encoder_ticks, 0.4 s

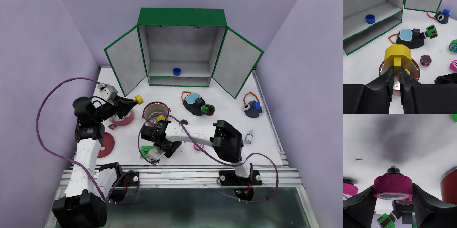R joints 70 121 95 -68 10 -68, 179 28 51, 12 -12 -99, 65 76 -1, 52. L joints 11 50 38 7 62 1, 282 205 271, 63 -78 -6, -77 -63 8, 9. Camera -107 37 850, 49 0 -87, -1 -100 0
2850,3422,3123,1280,2158,1271,52,2168,2622,2480,2126,2748,2064,9

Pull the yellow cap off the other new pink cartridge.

2861,3453,3099,1323,2208,1279,11,2168,2622,2481,2126,2747,2064,0
